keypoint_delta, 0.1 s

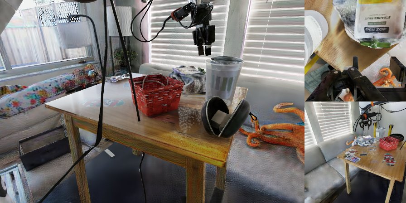R 206 108 736, 15 98 -11, -20 14 97, 55. Camera 248, -1 39 92, 100 2 0

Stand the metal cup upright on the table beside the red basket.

R514459430483511526464496513
